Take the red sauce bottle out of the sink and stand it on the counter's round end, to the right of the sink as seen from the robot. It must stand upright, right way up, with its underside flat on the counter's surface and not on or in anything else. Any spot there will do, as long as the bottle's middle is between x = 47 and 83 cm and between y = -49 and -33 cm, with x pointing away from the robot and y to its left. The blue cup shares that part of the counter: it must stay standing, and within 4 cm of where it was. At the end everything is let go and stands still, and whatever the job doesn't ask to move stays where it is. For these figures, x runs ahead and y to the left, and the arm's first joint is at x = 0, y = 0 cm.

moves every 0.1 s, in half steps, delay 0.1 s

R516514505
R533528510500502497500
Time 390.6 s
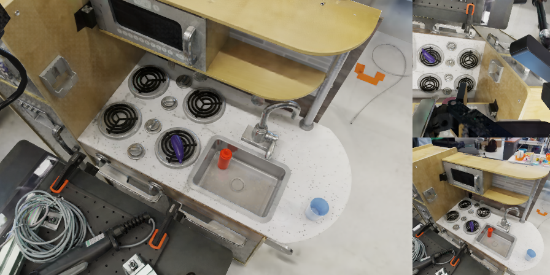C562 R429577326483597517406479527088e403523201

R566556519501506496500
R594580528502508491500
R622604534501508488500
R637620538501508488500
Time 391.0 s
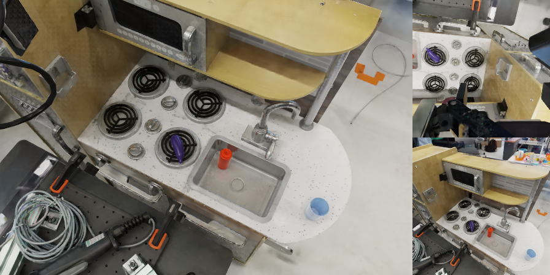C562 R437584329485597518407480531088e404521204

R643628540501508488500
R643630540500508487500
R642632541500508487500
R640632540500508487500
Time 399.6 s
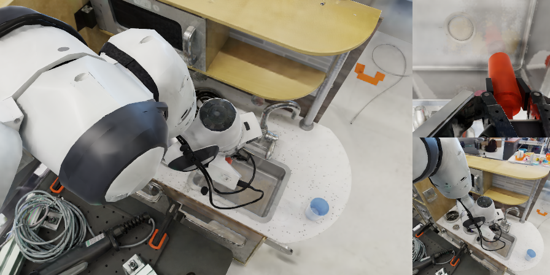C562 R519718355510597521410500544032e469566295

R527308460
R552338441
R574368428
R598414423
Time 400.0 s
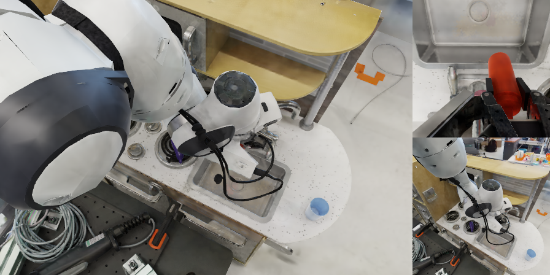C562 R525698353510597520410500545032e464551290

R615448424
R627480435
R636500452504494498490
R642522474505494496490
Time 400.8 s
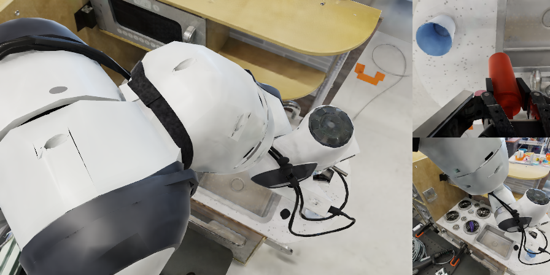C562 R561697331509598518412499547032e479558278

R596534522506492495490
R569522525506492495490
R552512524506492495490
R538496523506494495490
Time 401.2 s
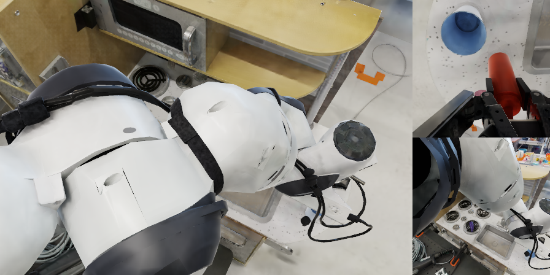C562 R571706331509598519412499547032e484570277

R528484523506494495490
R522476521504494495490
R518472519504494495490
R517472518505494496490
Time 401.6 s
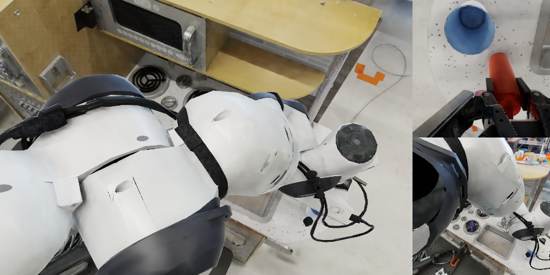C562 R573708331509598519412499547032e485574278

R517474518505494496490
R512478514505496496490
R507484510
R501490506
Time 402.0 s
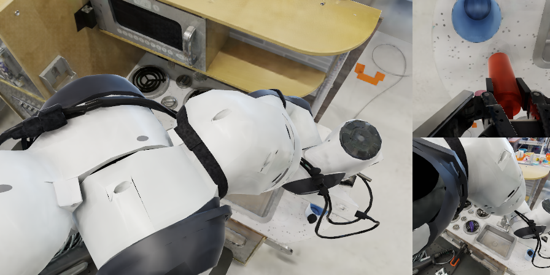C562 R576706333510597520411500545032e485574278

R498494503
R497494500
R497494500
R496496499
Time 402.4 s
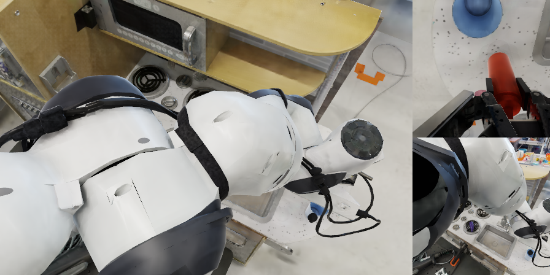C562 R576705334510597521410500544032e485574277

R496496499
R496498499
R495498496
R495500496
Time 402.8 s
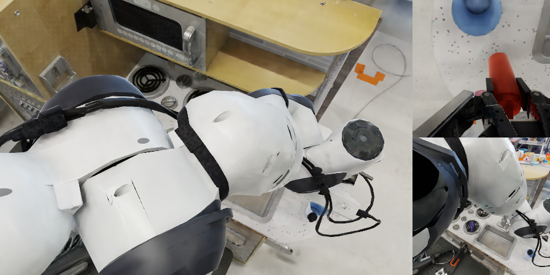C562 R576705334510597522411500545032e485574277

R495500496
R495500496
hold
hold
hold
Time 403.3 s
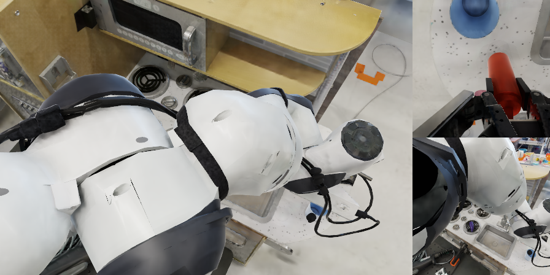C562 R575705334510597521411499545032e485573277

hold
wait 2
R504512501
R503522500
R504530501
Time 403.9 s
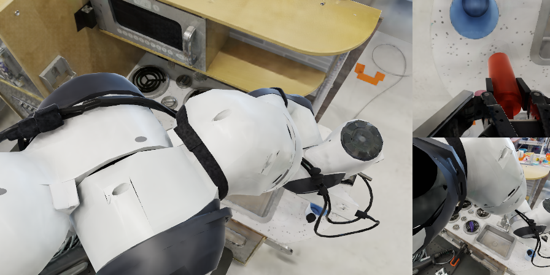C562 R575705333510597521411499545032e485573277

R504536501
R508536503
R509532504
R511526506
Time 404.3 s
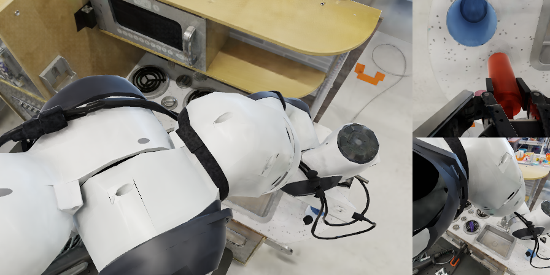C562 R574707333510597521411499545032e485574277

R514520508
R513516510
R514514511
R514514511
R514514511
R513514510
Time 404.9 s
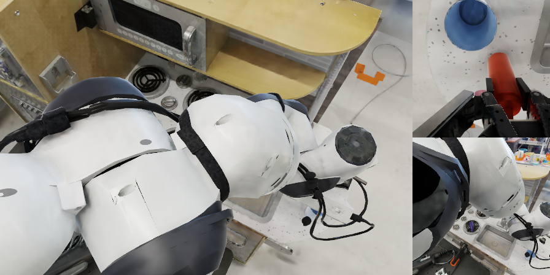C562 R574708333510597521411499545032e486575277

R512512507
R509508504
R506504502
R500504500
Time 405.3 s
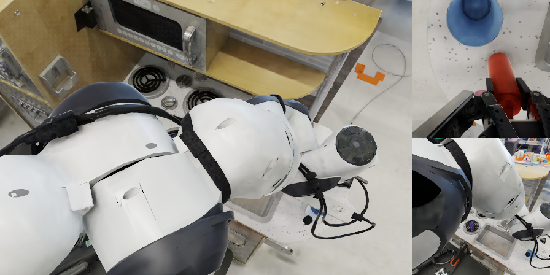C562 R576710334511597521411500545032e486577278

R497504498
R497504498
R495504496
R495504496
R495504496
R495504496
R495504496
R495504496
R495504496499498502534
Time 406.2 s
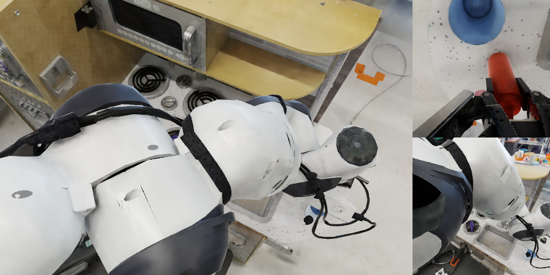C562 R576710334511597522411500545032e486578277

R495504496499498502534
R495504496499498502534
R498498499499500502526
R505484504500500500517
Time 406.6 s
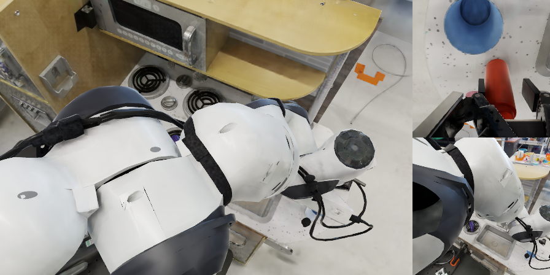C562 R575712333510597521410499545053e486578277

R508478506500500497508
R508480506
R502484504
R499488502
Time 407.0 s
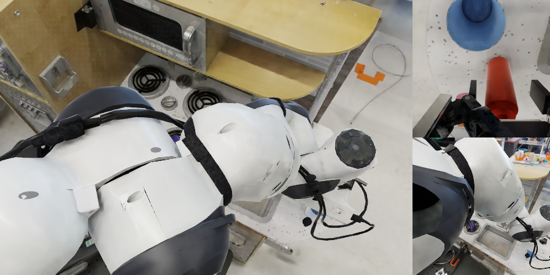C562 R576712333510597521410500545066e486579277

R496494499
R494498498
R492500497
R492502497
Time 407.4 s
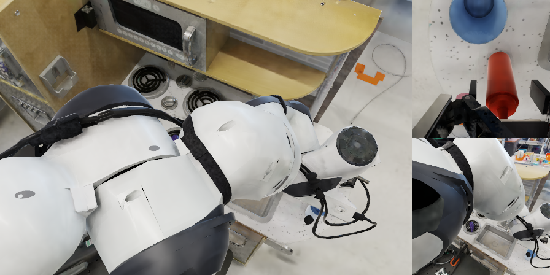C562 R576710334511597522410500544066e486578278

R494484495498500503522
R495466494499502502522
R493432492499502502520
R490404490499502502510
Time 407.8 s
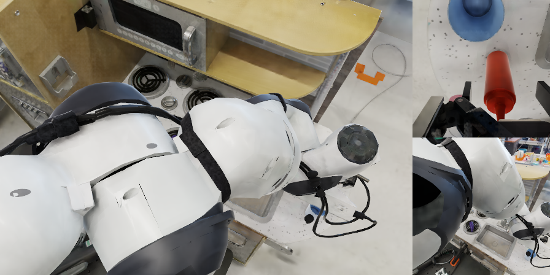C562 R576708334511597522410500544082e486576277

R481388486
R472382481
R459396474
R450412470
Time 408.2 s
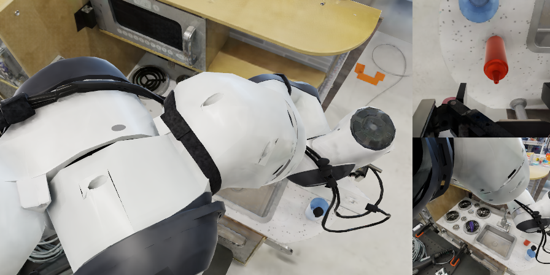C562 R576695334511597522410500543088e483566276

R448440469
R452460471
R466480479
R480490487
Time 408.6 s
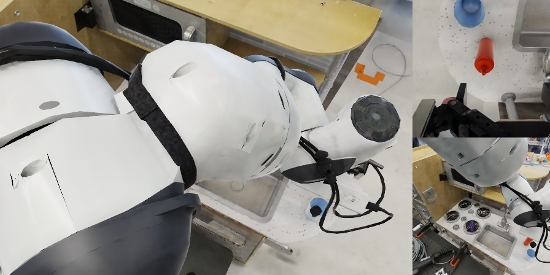C562 R570683331510597521410500543088e479554273

R490496493
hold
hold
R504498501
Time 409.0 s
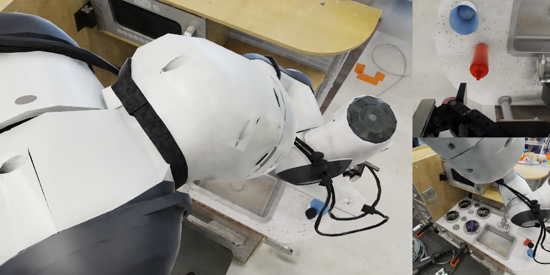C562 R567683329509597521410499543088e477552273

R506498502
R505498504
hold
hold
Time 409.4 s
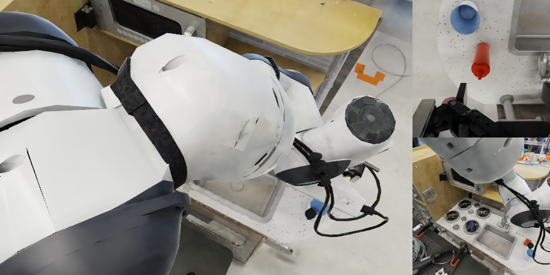C562 R568682329510597521410500545088e477551273

hold
hold
hold
hold
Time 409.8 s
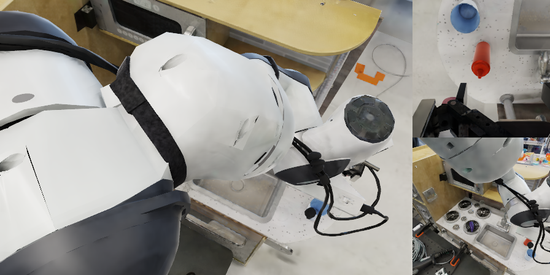C562 R568682329510597521411500545088e477551273

hold
hold
hold
hold
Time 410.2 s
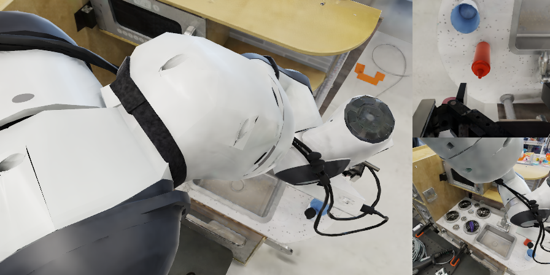C562 R568682329510597521411500545088e477551273

hold
hold
hold
hold
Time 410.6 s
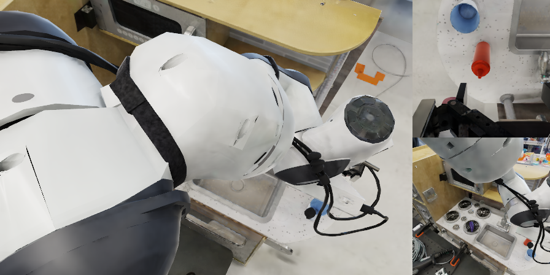C562 R568682329510597521411500545088e477551273

done
